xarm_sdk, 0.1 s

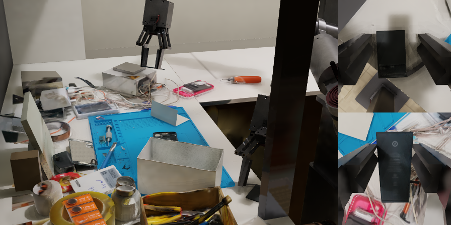R 457 -359 132, 22 26 -94, 78 -62 1, 38. L 343 202 21, 31 25 -92, 65 -76 1, 50. Camera 717 917 561, -22 -88 -42, -97 24 0
right.set_servo_cartesian([457.4, -358.7, 131.8, 179.5, -19.7, 51.5])
right.set_gripper_position(393)
left.set_servo_cartesian([343.0, 202.5, 20.6, 179.6, -23.3, 40.3])
left.set_gripper_position(518)

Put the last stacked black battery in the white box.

right.set_servo_cartesian([457.5, -358.7, 131.7, 179.5, -19.7, 51.5])
right.set_gripper_position(331)
left.set_servo_cartesian([340.2, 207.2, 17.5, 180.4, -23.3, 43.0])
left.set_gripper_position(513)
